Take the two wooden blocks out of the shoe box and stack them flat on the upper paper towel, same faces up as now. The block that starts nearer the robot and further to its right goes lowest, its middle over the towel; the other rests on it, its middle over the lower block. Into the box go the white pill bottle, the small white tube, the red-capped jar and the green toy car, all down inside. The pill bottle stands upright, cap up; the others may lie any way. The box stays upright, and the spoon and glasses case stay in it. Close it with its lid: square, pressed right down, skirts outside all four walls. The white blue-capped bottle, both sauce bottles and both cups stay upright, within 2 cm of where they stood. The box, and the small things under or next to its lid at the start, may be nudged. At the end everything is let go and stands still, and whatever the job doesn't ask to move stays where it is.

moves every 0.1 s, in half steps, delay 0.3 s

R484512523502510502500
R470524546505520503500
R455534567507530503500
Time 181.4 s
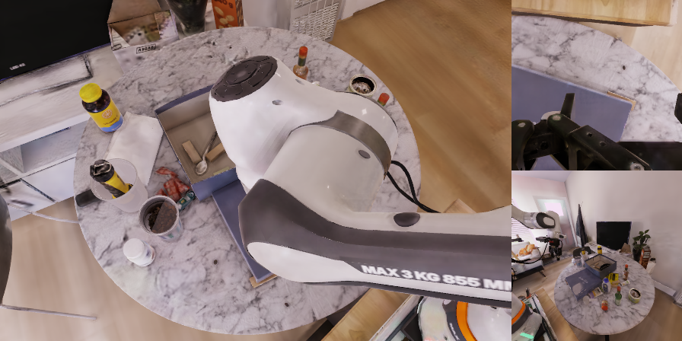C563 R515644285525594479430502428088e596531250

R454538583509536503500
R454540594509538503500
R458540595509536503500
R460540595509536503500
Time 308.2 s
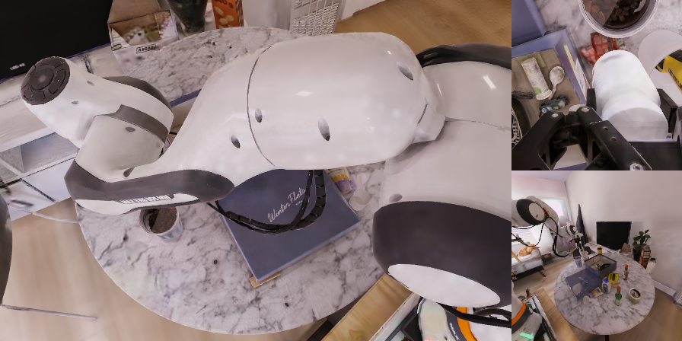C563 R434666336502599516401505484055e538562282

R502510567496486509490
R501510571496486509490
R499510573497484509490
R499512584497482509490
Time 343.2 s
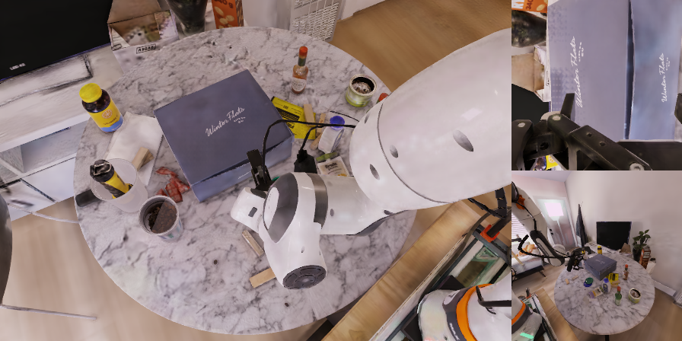C563 R495679343479552583526585453088e561541275

R498504500
R498504498
R498504498
R498504498
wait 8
R496498503
R496498503
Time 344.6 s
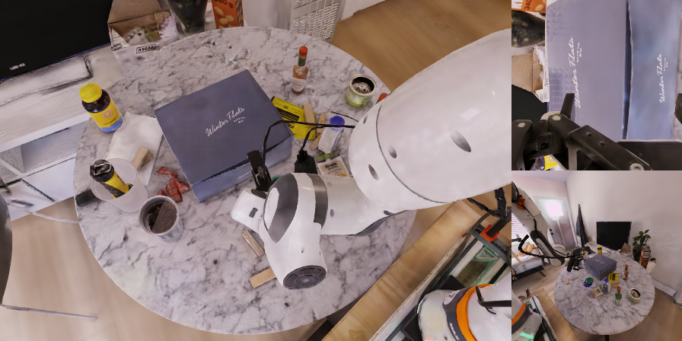C563 R495679343479552583526584453088e561541275

R496498503
hold
hold
hold
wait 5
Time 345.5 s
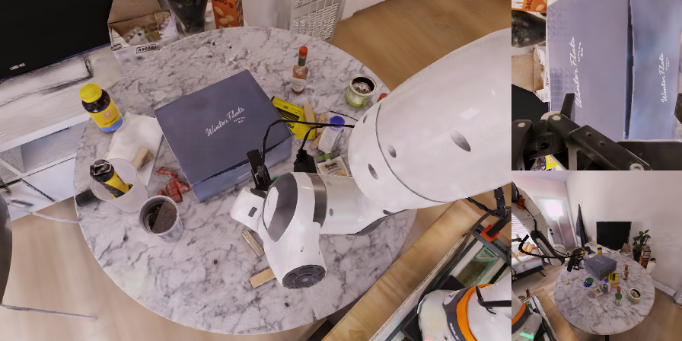C563 R495679343479552583526584453088e561541275

hold
hold
hold
hold
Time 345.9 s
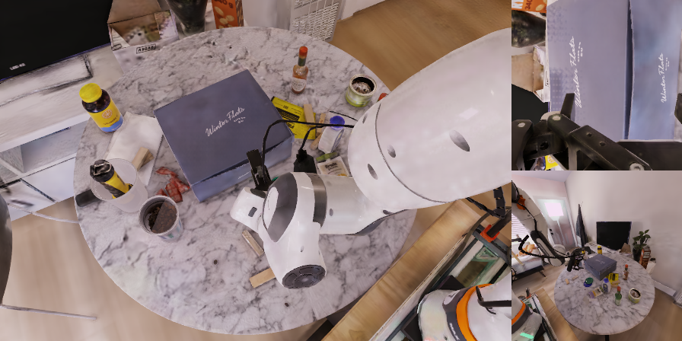C563 R495679343479552583526584453088e561541275

done
